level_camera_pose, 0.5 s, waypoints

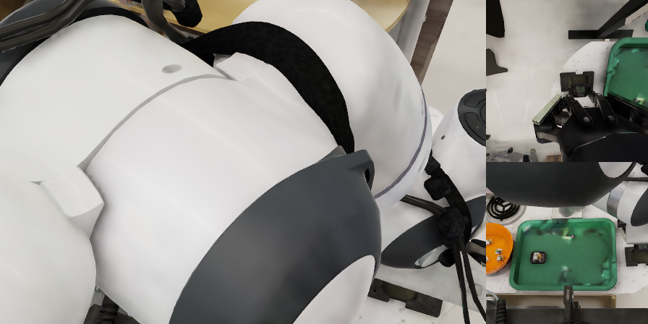R 215 909 347, 0 100 -1, -94 0 33, 43. Camera 954, 0 88 48, 100 0 0
R554727337500600499406500533043

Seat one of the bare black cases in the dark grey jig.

R551728334499600499405499532033
